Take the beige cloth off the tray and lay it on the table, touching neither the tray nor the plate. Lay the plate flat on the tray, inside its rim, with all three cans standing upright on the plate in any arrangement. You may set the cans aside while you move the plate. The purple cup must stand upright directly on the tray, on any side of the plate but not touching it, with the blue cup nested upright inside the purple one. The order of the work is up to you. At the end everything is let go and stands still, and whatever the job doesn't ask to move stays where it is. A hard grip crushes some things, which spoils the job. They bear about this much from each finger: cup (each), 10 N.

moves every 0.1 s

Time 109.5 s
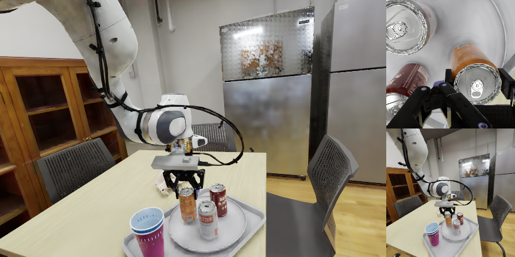C515 R481600400500600499402500522059e440455324

R503504503
R500501502
R499499501
R499498500
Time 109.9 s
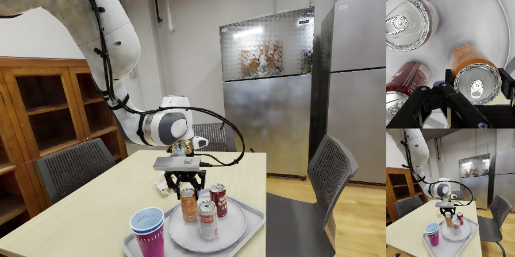C515 R482601401500600498402501521059e441456325

R499498499
R499498498
R499498498
R499498498
R499498498
R499498498
R499498498
R499498498
R499498498
R499498498
R499499498
R499499497
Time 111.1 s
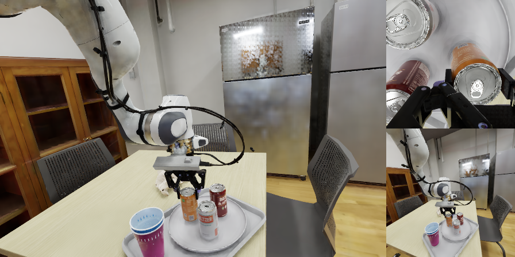C515 R482601401501600499402501521059e441456325

R499500497
R499500498
R499500499500500500528
R499500500500500500528
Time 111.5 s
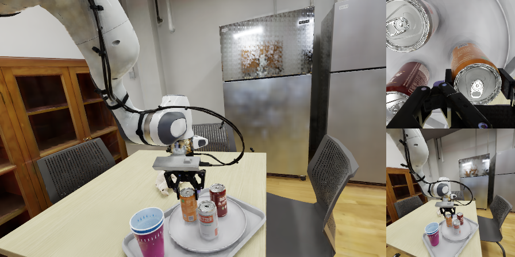C515 R482600400500600498402501521063e440455325

R500489500500500500528
R500479500500500500520
R498460497499500500511
R496443495
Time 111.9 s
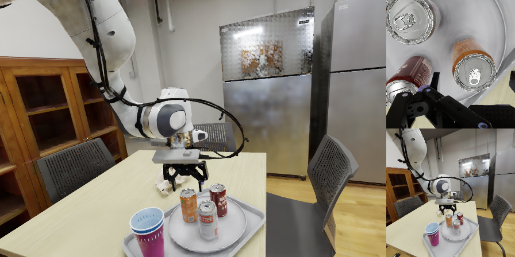C515 R483593401501600499402501521086e438453321

R492431487
R487425481
R484431476
R482438475
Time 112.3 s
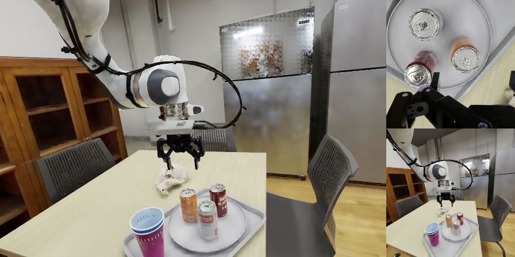C515 R481571397502600498402502521086e430445308

R483452477
R485462481
R488475487
R490484491
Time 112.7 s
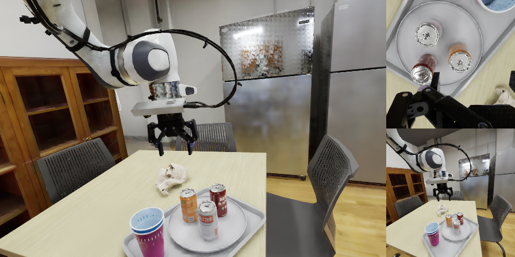C515 R478557391502600499402503521086e424441297

R492494496
R494500499
R495503502
R496504503
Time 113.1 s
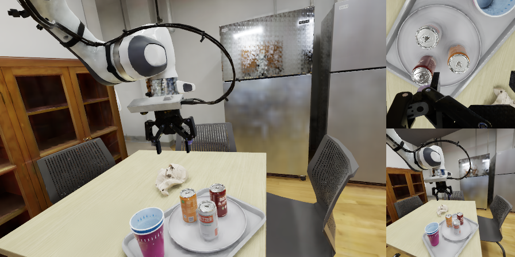C515 R477556390502600498402503521086e422440295

R497504504
R498503504
R499503504
R500502503
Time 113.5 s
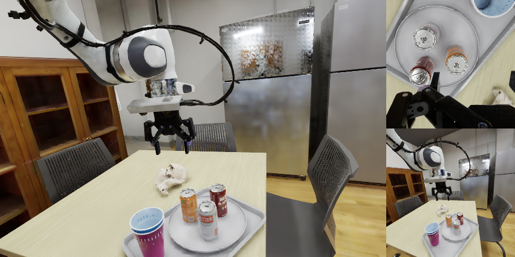C515 R476556390501600498402502522086e422440295

R501501503
R501500503
R502499503
R502499503
